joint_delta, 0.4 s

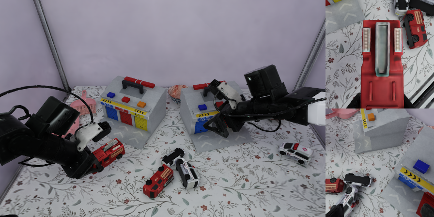R joints 35 88 66 -18 -14 -12, 334 -109 201, 47 62 -62, 80 -60 1, 90. L joints -35 57 47 -51 5 10, 192 244 160, 36 -36 -86, -73 -68 -2, 42. Camera -173 39 657, 77 2 -64, 2 -100 -1

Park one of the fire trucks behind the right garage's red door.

R518444419560281322501 L422760708604638754458
